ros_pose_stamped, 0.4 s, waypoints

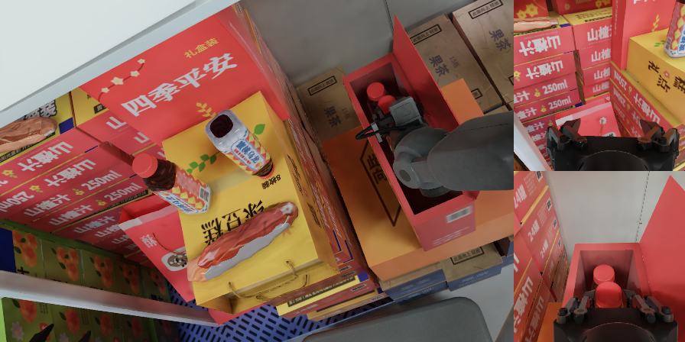R 614 -228 -144, 73 10 -68, 14 -99 0, 38. L 298 455 39, 76 -30 -58, -38 -93 0, 89. Camera 76 -224 890, 42 26 -87, -20 -91 -36
right_pose: {position: {x: 0.6140, y: -0.2280, z: -0.1437}, orientation: {x: -0.914, y: -0.062, z: -0.401, w: 0.030}}
right_gripper: {position: 0.0380}
left_pose: {position: {x: 0.2981, y: 0.4546, z: 0.0393}, orientation: {x: 0.872, y: -0.171, z: 0.451, w: 0.086}}
left_gripper: {position: 0.0894}

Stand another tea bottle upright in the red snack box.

right_pose: {position: {x: 0.6133, y: -0.2283, z: -0.1668}, orientation: {x: -0.915, y: -0.061, z: -0.397, w: 0.030}}
right_gripper: {position: 0.0505}
